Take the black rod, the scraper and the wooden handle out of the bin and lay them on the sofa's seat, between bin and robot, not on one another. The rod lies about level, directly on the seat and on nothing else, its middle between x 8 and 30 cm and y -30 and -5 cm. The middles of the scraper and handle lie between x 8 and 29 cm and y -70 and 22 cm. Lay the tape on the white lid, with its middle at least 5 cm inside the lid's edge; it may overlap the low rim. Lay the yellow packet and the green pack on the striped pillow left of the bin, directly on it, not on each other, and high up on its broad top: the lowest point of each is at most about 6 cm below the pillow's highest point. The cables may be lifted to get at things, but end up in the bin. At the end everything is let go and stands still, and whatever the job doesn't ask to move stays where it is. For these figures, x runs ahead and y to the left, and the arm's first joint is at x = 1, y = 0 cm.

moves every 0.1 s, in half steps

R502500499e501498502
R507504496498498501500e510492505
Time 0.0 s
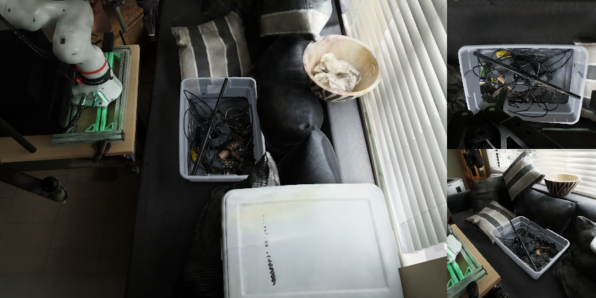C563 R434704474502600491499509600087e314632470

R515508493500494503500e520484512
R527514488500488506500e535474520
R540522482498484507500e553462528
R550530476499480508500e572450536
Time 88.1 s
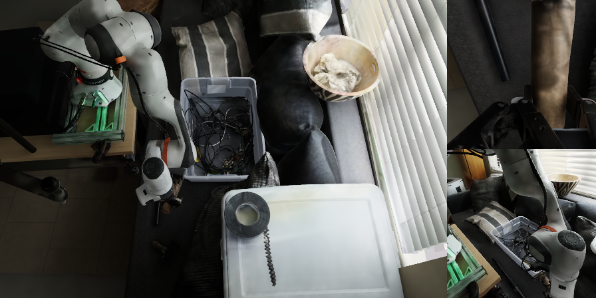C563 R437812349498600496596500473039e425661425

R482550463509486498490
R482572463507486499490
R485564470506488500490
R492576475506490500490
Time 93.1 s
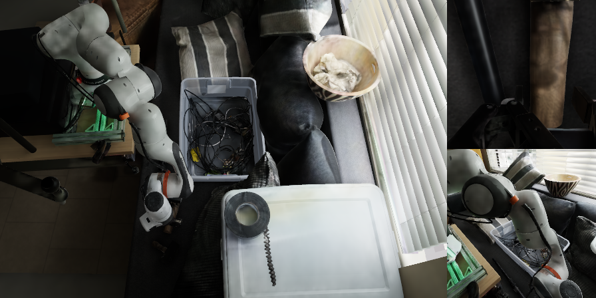C563 R433856339500600499598500480056e420699409

R502404509500502500500
R510366533503514500531
R515342564504526502531
R507376567504522502529
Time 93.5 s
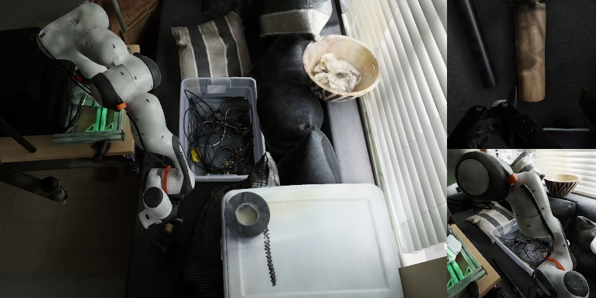C563 R437840339501600498596498474076e422688411

R512386595505530503517
R514394609505540503505
R517396625504550505500
R526394635503554503500
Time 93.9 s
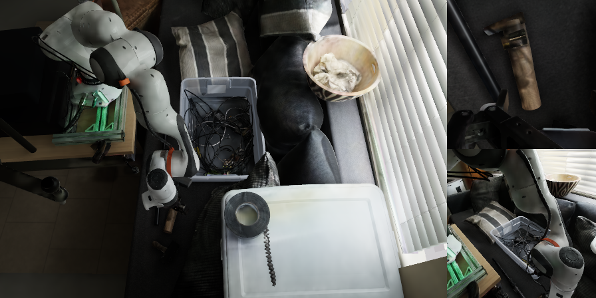C563 R442826352501600499590499455087e426671420

R523410632503550503500
R518428624501544502500
R510444610500540503500
R499462577500530503500
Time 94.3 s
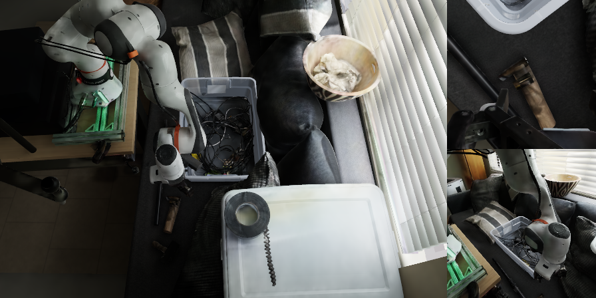C563 R448816370499600501578501438087e430660433

R498474572497528503500
R504480573497530503500
R510484583496532501500
R507484570496526501500
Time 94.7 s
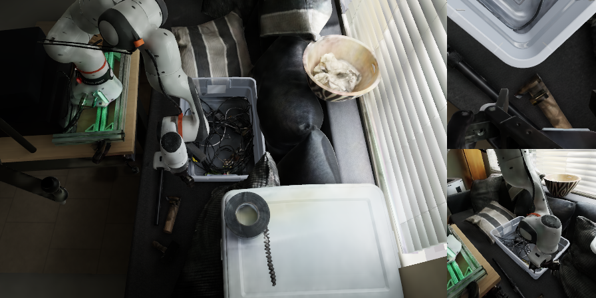C563 R451815381498600501569502427087e432657441

R511484575496526501500
R512484579497528500500
R516484586497530500500
R511484569497526500500
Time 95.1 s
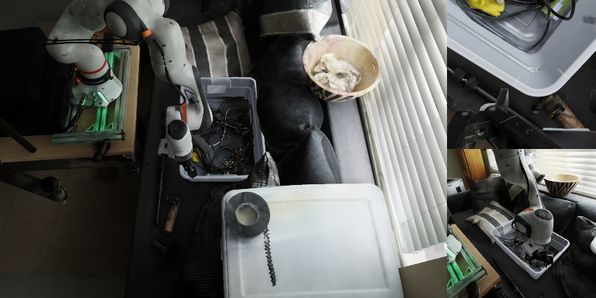C563 R454815393497600501559502419087e434655448

R512486573497526500500
R514486578497528500500
R516486586497530500500
R514486572497524500500
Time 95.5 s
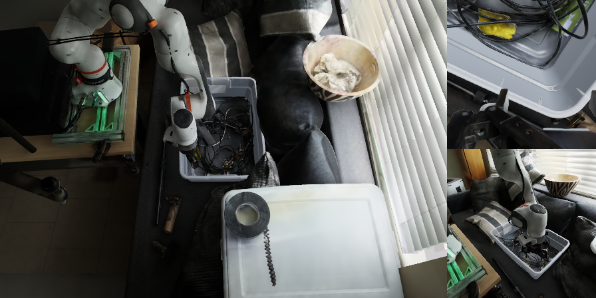C563 R457815404496600501548503413087e435654456

R512496573496524498500
R511508575496526498500
R511516580497528500500
R506514563496522501500
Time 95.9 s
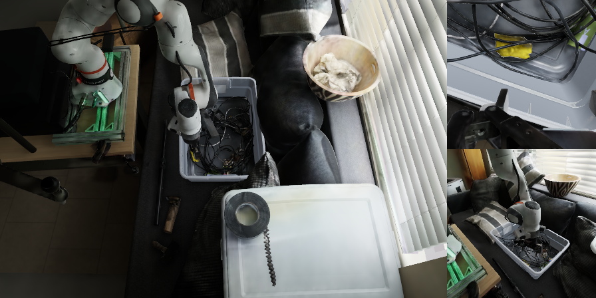C563 R460817416496600502538503408087e436654462

R502534551496518501500
R498556541494514500500
R494576536494514502500
R494576524494510502500
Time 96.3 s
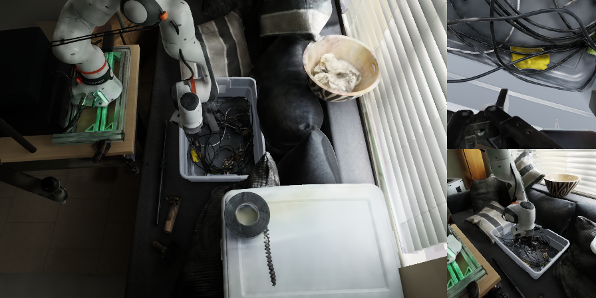C563 R461821426495600502532503405087e438657465

R498578510496508501500
R502574499494506500500
R503568495496506498500
R504562492
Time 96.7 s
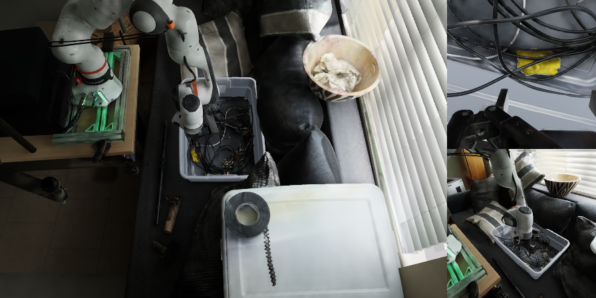C563 R460830429494600501530503405087e441664465

R504554492
R504546492
R502540493
R502536493
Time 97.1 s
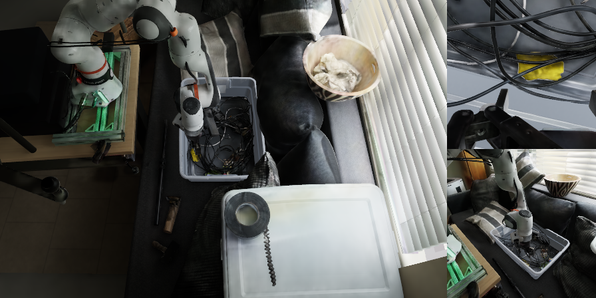C563 R460835429494600501529503404087e443668463

R500536494
R499536493
R499532493
R499528490
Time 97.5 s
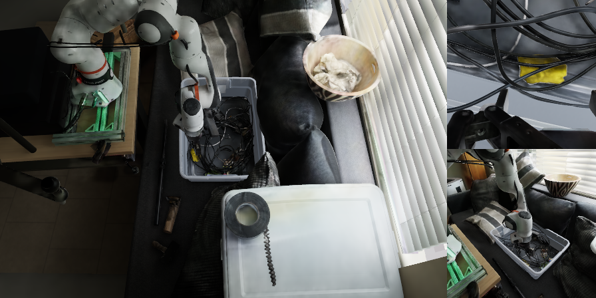C563 R460837430495600501529503404087e444670462

R499522490
R499520490
R499518490
R498516488
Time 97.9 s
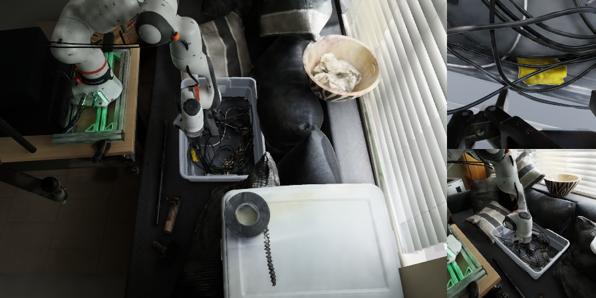C563 R460838429495600501529502404087e444672462

R498516491
R499512493
R499508496
hold
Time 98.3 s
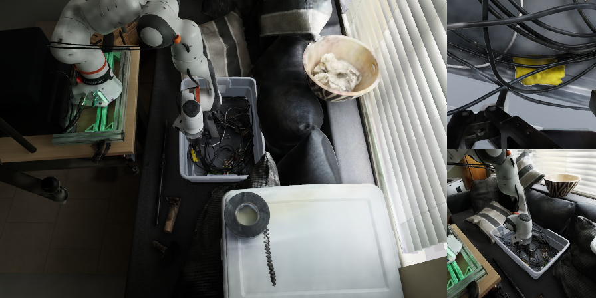C563 R460840428495600500529501404087e445674462

hold
R501496502
R501494502
R501494502
R500494503
R500494503
R500494503
R500494503
R498494501
R497524503
R495550504
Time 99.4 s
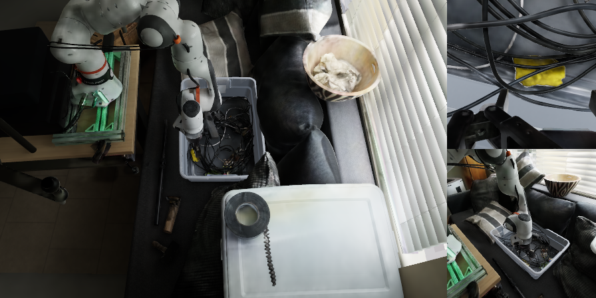C563 R460841429495600500529501404087e445675462

R495570504
R495570497
R494574492
R495570491
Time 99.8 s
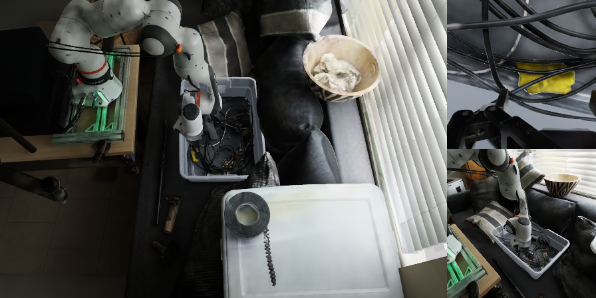C563 R459847430495600501529502404087e446680459

R499564493
R500558494
R500550494
R500540494
